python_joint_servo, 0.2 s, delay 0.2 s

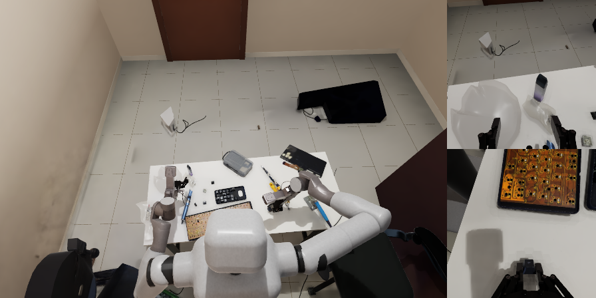R joints 86 70 -119 -103 23 1 52, 308 -227 25, -11 44 -89, 97 24 0, 17. L joints 7 25 5 -125 -37 57 20, 472 243 131, 82 -10 -57, -12 -99 -1, 70. Camera -116 24 1296, 54 -2 -84, -8 -100 -2
right.servo_j([1.497, 1.225, -2.068, -1.792, 0.407, 0.014, 0.913])
right.gripper.move(0.017)
left.servo_j([0.121, 0.440, 0.095, -2.190, -0.642, 1.002, 0.348])
left.gripper.move(0.070)

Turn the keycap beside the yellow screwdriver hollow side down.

right.servo_j([1.362, 1.183, -2.064, -1.490, 0.647, -0.431, 0.972])
right.gripper.move(0.009)
